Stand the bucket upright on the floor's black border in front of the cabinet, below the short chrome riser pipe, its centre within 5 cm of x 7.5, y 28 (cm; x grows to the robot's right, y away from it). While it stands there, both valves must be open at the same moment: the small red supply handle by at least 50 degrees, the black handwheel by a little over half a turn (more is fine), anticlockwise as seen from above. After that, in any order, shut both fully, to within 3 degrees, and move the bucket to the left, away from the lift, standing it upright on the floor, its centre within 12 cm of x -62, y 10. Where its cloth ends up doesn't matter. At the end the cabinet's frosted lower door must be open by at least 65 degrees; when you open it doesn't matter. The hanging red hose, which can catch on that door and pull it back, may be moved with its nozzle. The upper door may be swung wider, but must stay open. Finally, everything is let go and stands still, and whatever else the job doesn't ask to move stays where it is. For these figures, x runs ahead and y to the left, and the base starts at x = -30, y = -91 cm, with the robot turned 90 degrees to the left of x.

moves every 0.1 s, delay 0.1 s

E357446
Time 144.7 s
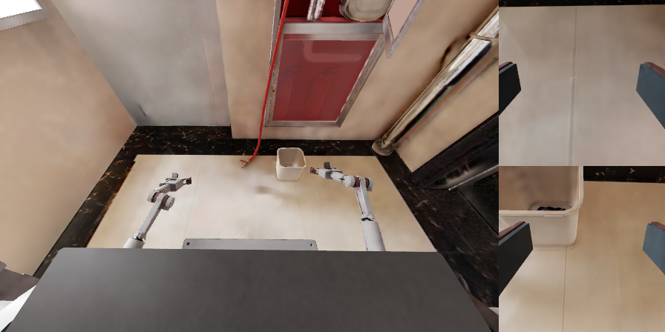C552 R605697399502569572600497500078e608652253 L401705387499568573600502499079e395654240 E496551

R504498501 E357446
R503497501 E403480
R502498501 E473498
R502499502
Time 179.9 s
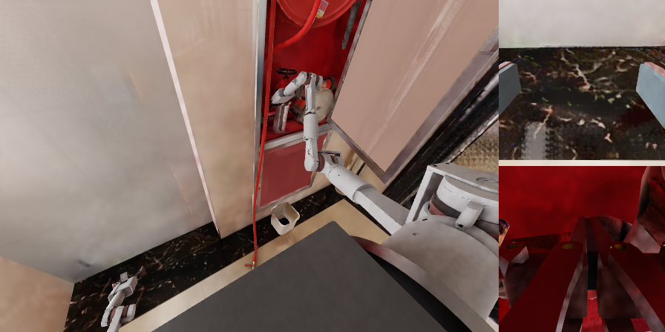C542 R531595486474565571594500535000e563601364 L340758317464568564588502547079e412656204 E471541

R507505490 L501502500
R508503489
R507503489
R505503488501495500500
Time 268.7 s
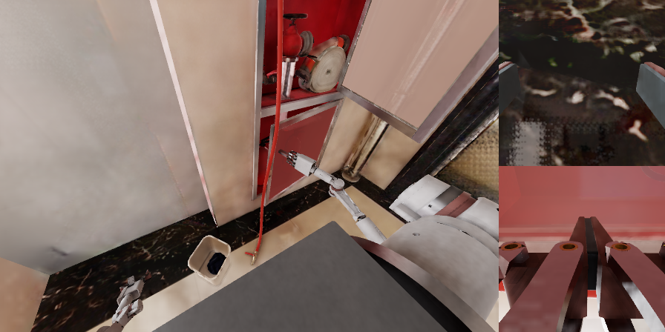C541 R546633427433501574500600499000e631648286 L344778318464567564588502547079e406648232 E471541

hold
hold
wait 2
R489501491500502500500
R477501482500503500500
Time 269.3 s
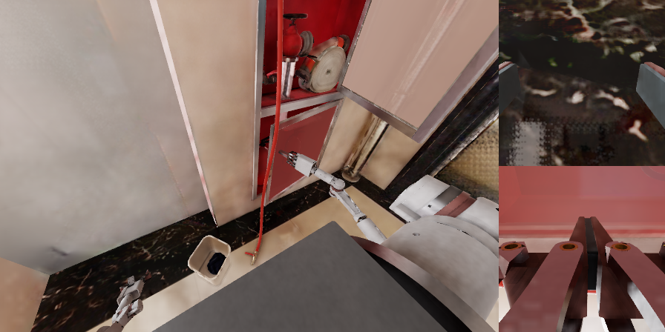C541 R545633426434500575500600499000e631648285 L344778318464567564588502547079e406648232 E471541

R476502481500502500500
R475502482500503499500
R472501481500504499500
R477501484
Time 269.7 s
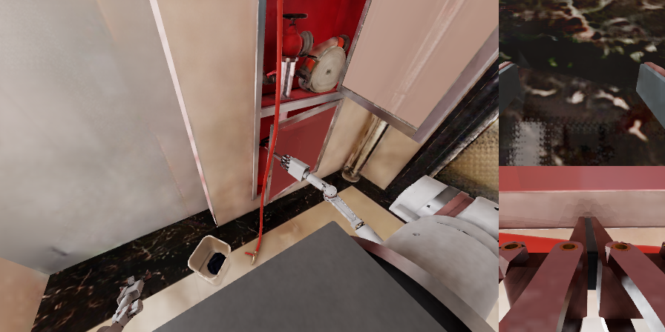C541 R535633418438501578500600499000e628649281 L344778318464567564588502547079e406648232 E471541

R479501503501507500500
R476500519500513501500
R481498517500511501500
R487498512499513502500
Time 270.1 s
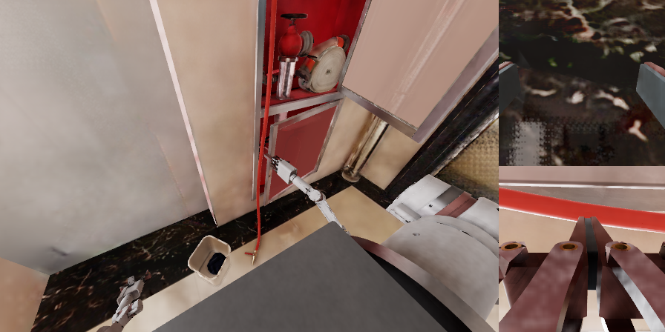C541 R525633420447501585502600500000e604657274 L344778318464567564588502547079e406648232 E471541

R492499513500517502500
R495500509500517502500e412492474
R496499505499517502500
R499501505499518502500
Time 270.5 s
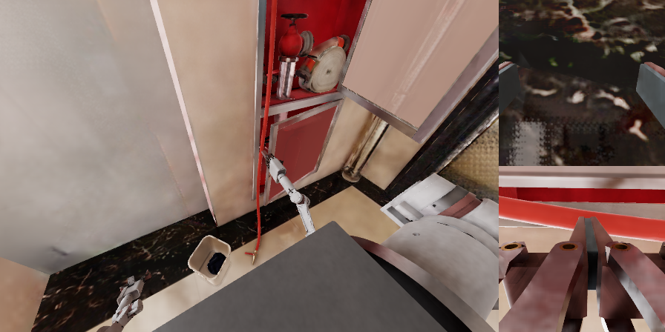C541 R523632425469500595501600500000e568656266 L344778318464567564588502547079e406648232 E471541

R499500505500517502500e431473485
R500501506499517501500
R503501508503512501500
R500501504502505500500
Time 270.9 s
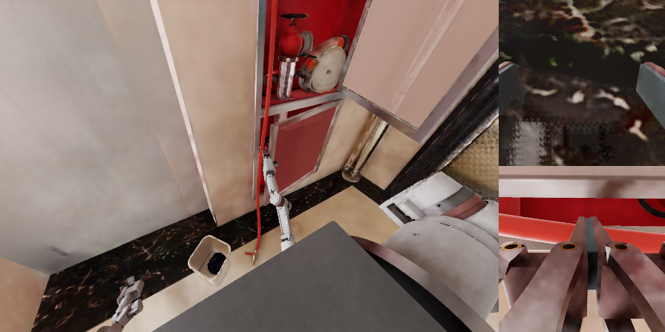C541 R524632428494498600500600502000e542647260 L344778318464567564588502547079e406648232 E471541

hold
hold
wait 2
R515500501498502501500
R530500502497505501500
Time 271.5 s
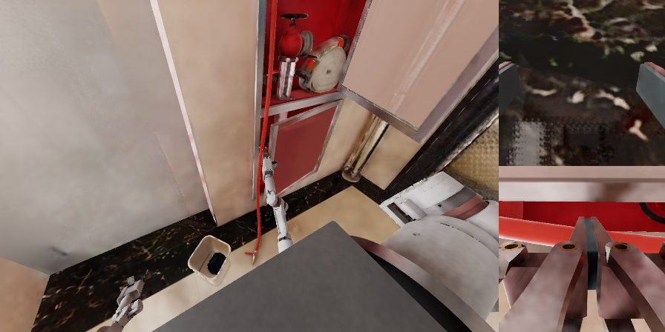C541 R525633428497498600500600502000e540646261 L344778318464567564588502547079e406648232 E471541

R520501501498504501500
R517502490498505500500
R527502480499507500500
R530503476499508499500
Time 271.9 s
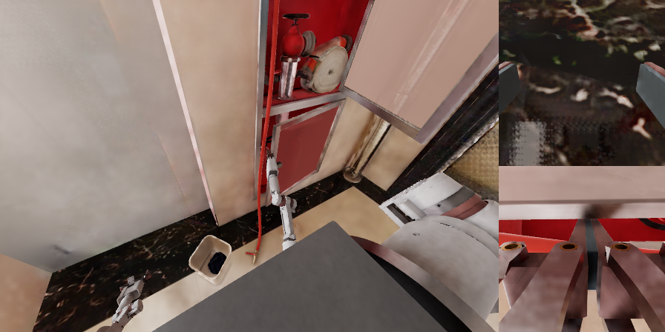C541 R531633426500500600498600500000e541646258 L344778318464567564588502547079e406648232 E471541

R521503486499506498500
R523502485500505500500
R529504480500506500500
R500500500500500500500 B500500500
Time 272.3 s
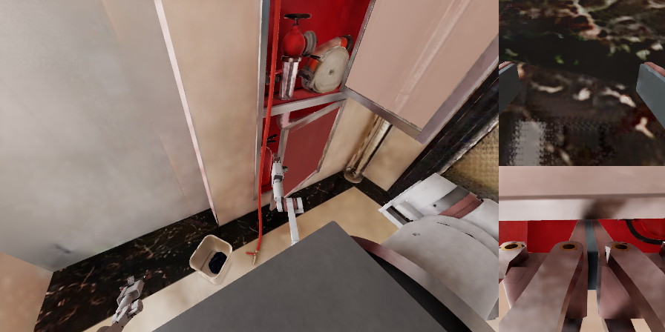C541 R539633419507499600498600501000e544646252 L344778318464567564588502547079e406648232 E471541

R500500500500500500500
R513498499501503499500
R505502500
R498501501
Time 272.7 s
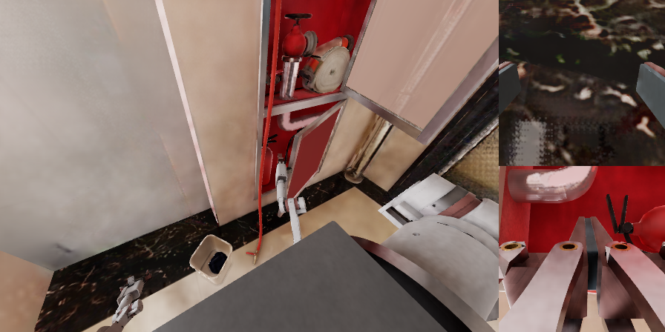C541 R544633419511499599500600501000e545647251 L344778318464567564588502547079e406648232 E471541

hold
hold
hold
hold
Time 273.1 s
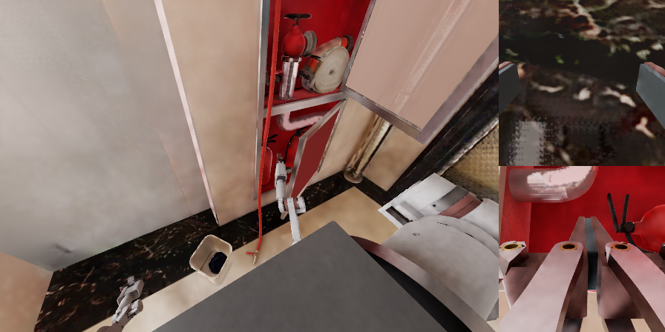C541 R544633419510499599500600501000e545646251 L344778318464567564588502547079e406648232 E471541

hold
R514500493499506500500
R527499486499512500500
R529497484500514498500
R528498484500513499500e510505498
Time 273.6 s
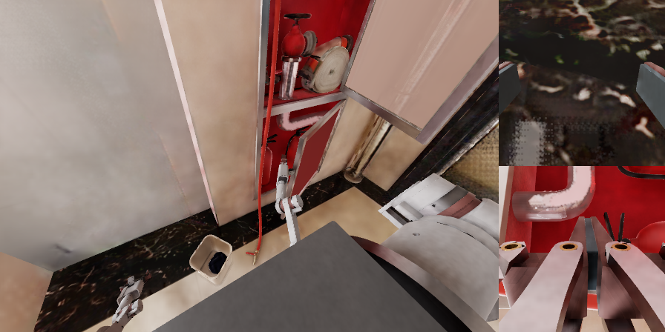C541 R551633415522500598499600500000e546647250 L344778318464567564588502547079e406648232 E471541

R524500484500507500500e521509496
R519501485500502499500
R520502485
R520504485e536510492
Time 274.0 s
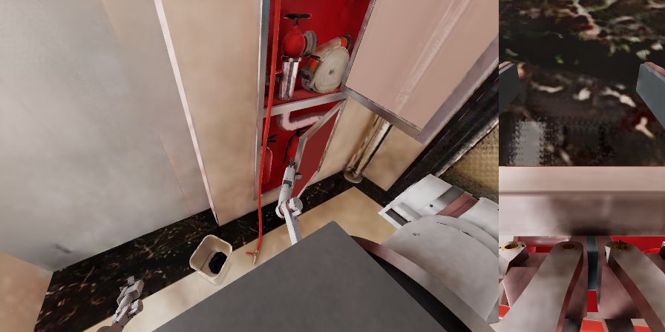C541 R560633408531500595499600500000e553648247 L344778318464567564588502547079e406648232 E471541

R522504484499501500500e546513494
R521502484
R526502483501501499500
R529505481e543503488
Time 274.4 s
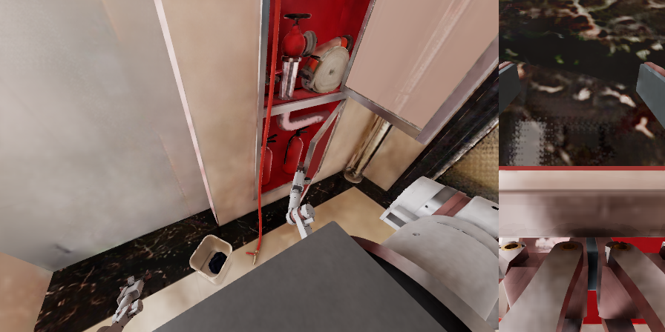C541 R570634401532501595499600499000e567651242 L344778318464567564588502547079e406648232 E471541

R524505484499501500500e546504493
R523503485
R528504483500501499500
R525505485
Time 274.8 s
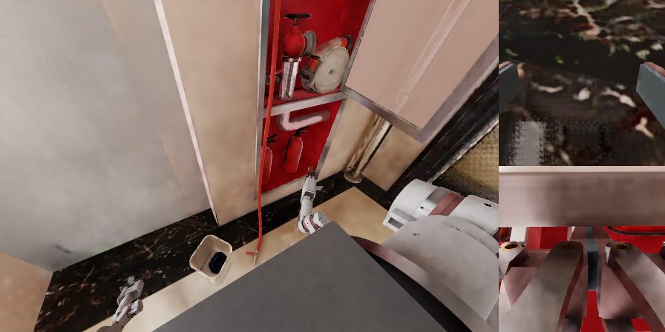C541 R581636394534502594499600499000e582650236 L344778318464567564588502547079e406648232 E471541

R525504485500501499500e527493487
R529505484e529491485
R525504486500501500500
R526505486
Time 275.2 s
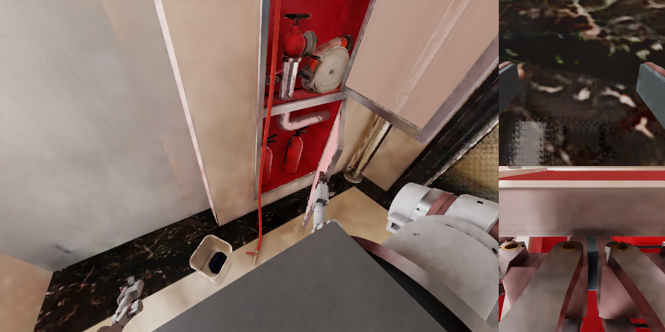C541 R593638387535501594499600499000e592646229 L344778318464567564588502547079e406648232 E471541

R530505486500502499500
R527504488
R526505488
R530505487500501500500e459484474
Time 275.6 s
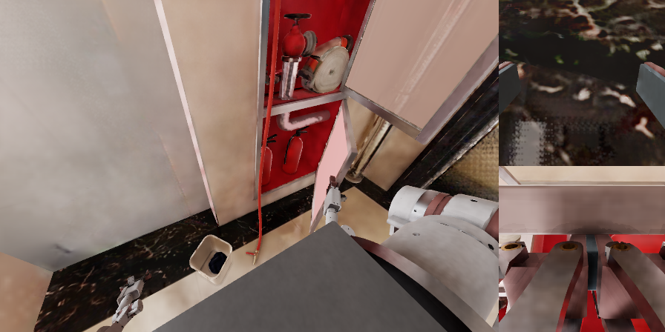C541 R604639382537501593500600499000e595641222 L344778318464567564588502547079e406648232 E471541

R530506487e456487481
R530507488e474491489
R536506488499503500500e486493493
R532505490e495496496
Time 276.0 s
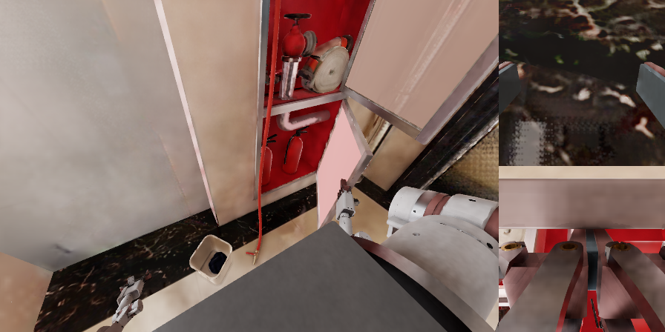C541 R616641378538500593499600500000e579636215 L344778318464567564588502547079e406648232 E471541

R529505492
R533505491500502500500
R528504493e500499499
R529504494
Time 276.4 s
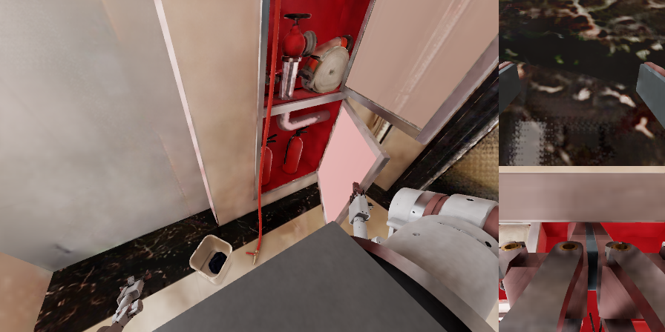C541 R629642374540500592500600500000e580635213 L344778318464567564588502547079e406648232 E471541

R535504493
R529503494500501499500e508501500
R529504495e506502502
R534505495500502500500
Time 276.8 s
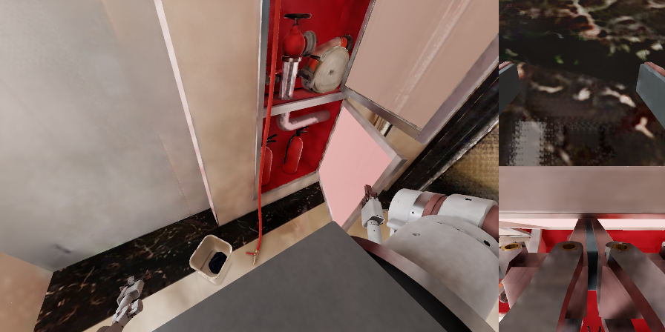C541 R642644371541500591500600500000e584634213 L344778318464567564588502547079e406648232 E471541

R529504496
R529504498
R533505498500501500500
R529504498
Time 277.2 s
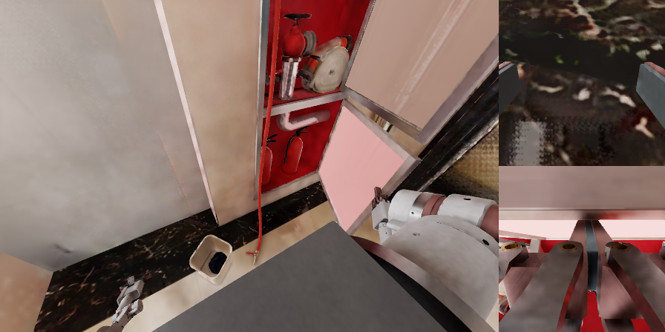C541 R654645370542500591499600500000e591635214 L344778318464567564588502547079e406648232 E471541

R529504500500502500500
R533504501
R528503501
R529503501
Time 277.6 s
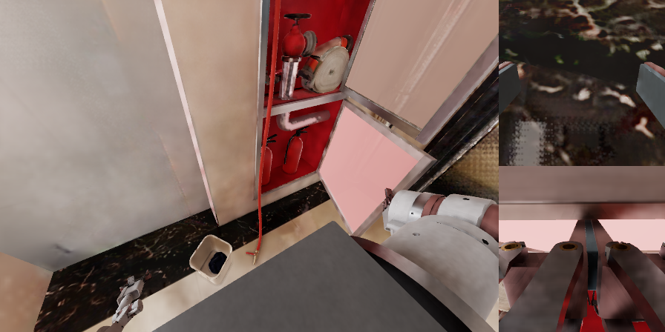C541 R669648370544500590499600500000e600636216 L344778318464567564588502547079e406648232 E471541

R531504502499501499500
R528503502
R515502501
R512502501
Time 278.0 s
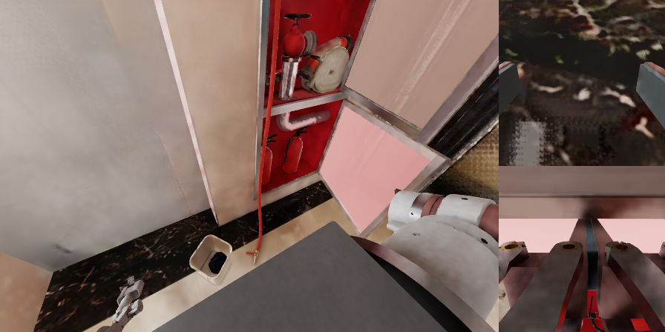C541 R679649370545501589500600499000e607635218 L344778318464567564588502547079e406648232 E471541

R515502502500501500500e514498503
R513501502e514497502
R511501501
R509502501
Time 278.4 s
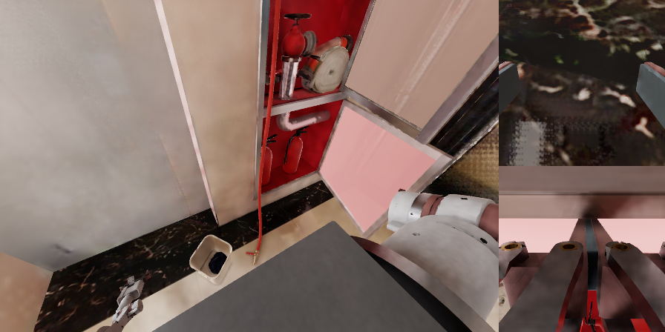C541 R685649371545501589500600499000e611635219 L344778318464567564588502547079e406648232 E471541

R508501501
R506501501
R505501501
R505501501
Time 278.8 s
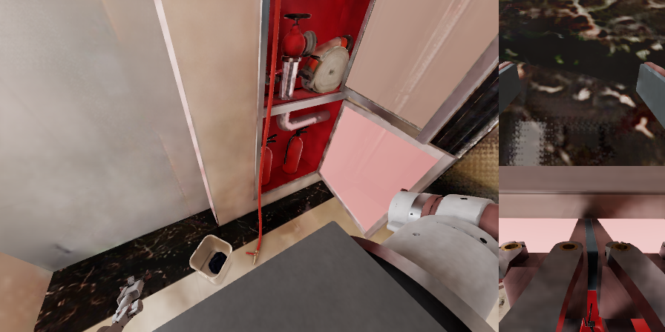C541 R687650371545501589500600499000e614635220 L344778318464567564588502547079e406648232 E471541

R505501501
R505501501
R503500500
hold
